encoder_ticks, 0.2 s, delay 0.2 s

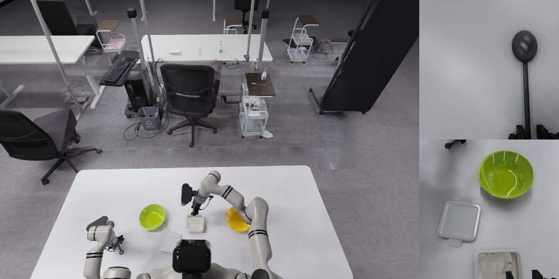R joints 78 101 -112 -59 -106 -87 142, 369 31 155, -1 29 -96, 100 2 0, 30. L joints 2 -95 81 97 146 93 -213, 237 441 14, 13 11 -99, 61 -79 -1, 21. Camera -74 -48 1248, 65 -1 -76, 0 -100 1
2939,3202,776,1376,847,1054,3665,30,2073,963,2970,3157,3707,3102,-371,21

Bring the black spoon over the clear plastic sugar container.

2798,3098,823,952,904,955,3904,31,2076,957,2974,3145,3712,3083,-361,0
